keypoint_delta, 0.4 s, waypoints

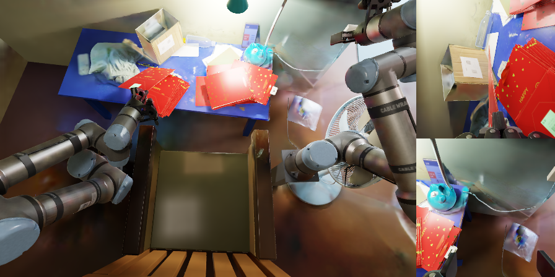R 492 676 591, -3 87 49, 100 0 5, 88. L -269 860 487, 10 52 85, 17 83 -53, 2. Camera 1108, 0 95 31, 100 0 0

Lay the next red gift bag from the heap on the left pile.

L491536524517504494519512490
